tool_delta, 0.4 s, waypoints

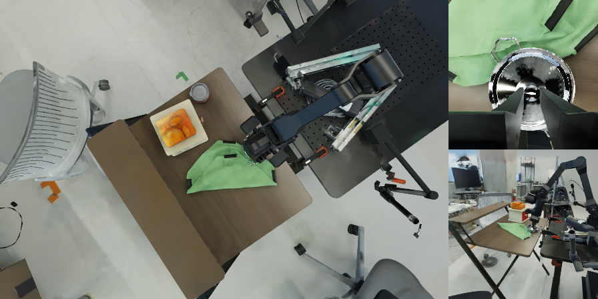R 122 936 53, -18 97 -16, -65 1 76, 14. Camera 985, 0 100 4, 100 0 0

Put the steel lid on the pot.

R503500488500500500518
